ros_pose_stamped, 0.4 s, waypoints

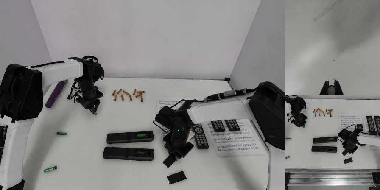R 214 -130 13, -2 3 -100, 70 71 0, 31. L 401 234 71, 1 -1 -100, 76 -65 1, 10. Camera -176 7 670, 76 0 -65, 1 -100 2
right_pose: {position: {x: 0.2143, y: -0.1297, z: 0.0134}, orientation: {x: -0.380, y: -0.925, z: -0.007, w: 0.016}}
right_gripper: {position: 0.0308}
left_pose: {position: {x: 0.4008, y: 0.2340, z: 0.0714}, orientation: {x: 0.909, y: 0.416, z: 0.002, w: 0.006}}
left_gripper: {position: 0.0097}

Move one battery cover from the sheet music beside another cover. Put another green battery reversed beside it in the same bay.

right_pose: {position: {x: 0.2133, y: -0.1295, z: 0.0155}, orientation: {x: -0.378, y: -0.926, z: -0.004, w: 0.016}}
right_gripper: {position: 0.0251}
left_pose: {position: {x: 0.3936, y: 0.2298, z: 0.0513}, orientation: {x: 0.886, y: 0.457, z: -0.069, w: 0.037}}
left_gripper: {position: 0.0042}
